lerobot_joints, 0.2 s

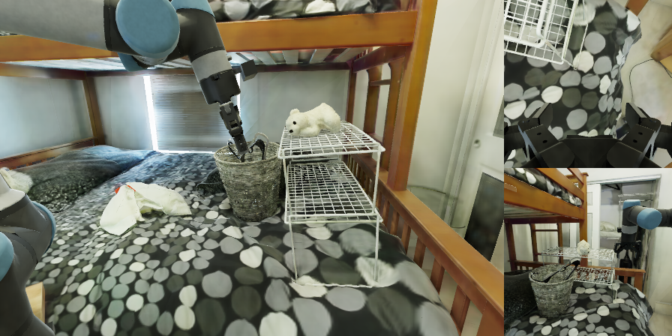R joints -195 -104 113 -116 -99 16, 463 -27 381, 24 -23 -94, -54 -84 7, 85. Camera 150 -478 502, 57 76 -30, 80 -60 -2
{"j1.pos": -195.2, "j2.pos": -103.8, "j3.pos": 112.7, "j4.pos": -116.1, "j5.pos": -99.1, "j6.pos": 15.6, "grip.pos": 100}

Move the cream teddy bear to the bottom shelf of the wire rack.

{"j1.pos": -190.4, "j2.pos": -97.2, "j3.pos": 110.8, "j4.pos": -131.0, "j5.pos": -103.9, "j6.pos": 14.4, "grip.pos": 100}
